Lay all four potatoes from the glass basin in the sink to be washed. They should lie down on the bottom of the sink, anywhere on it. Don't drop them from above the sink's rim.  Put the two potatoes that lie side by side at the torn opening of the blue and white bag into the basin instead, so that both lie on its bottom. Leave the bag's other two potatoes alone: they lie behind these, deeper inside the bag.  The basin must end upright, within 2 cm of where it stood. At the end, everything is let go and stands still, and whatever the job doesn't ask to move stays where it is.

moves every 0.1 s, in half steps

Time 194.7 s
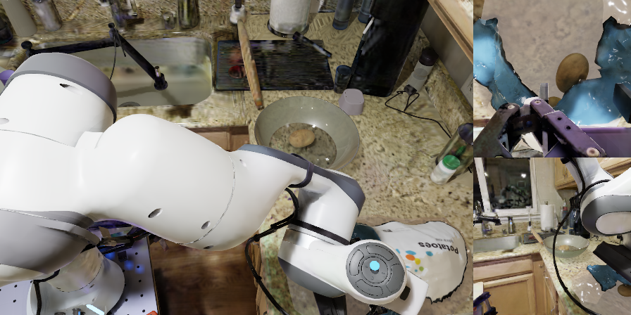C553 R568691312528592528476478595068e452567299

hold
hold
R497496503
R494494503
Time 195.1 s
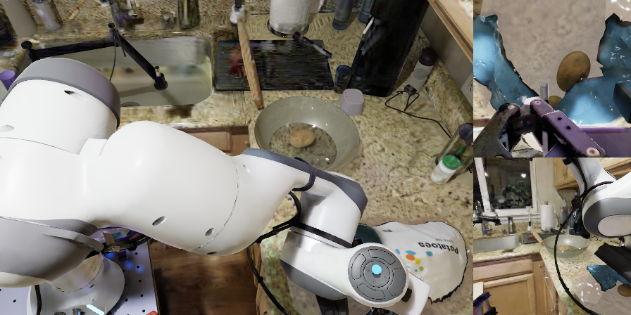C553 R569691312529591529476478594068e453568298

R496496501
R494496500
R495498497
R495498497
R493498498
R494498500
R494498500
R494498500
R493500501
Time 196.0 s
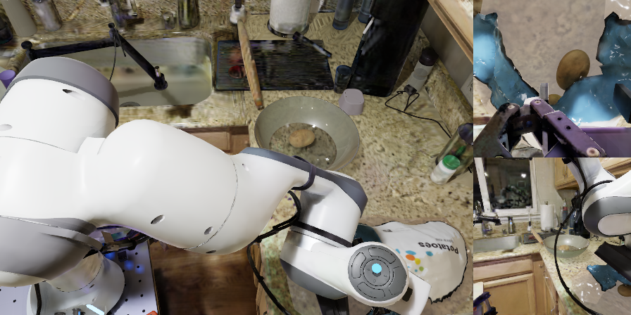C553 R569691312529591529476478594068e453568298

R493500501
R494502500
hold
hold
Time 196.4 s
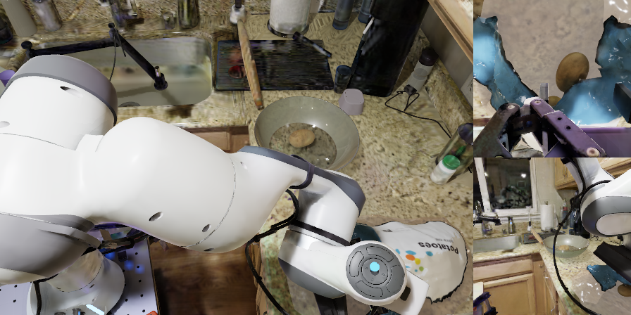C553 R568691312529592528475479595068e453568299

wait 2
R505524506505510506494
R511548512511520509494
R516568518512520511500
R523576522510516508500
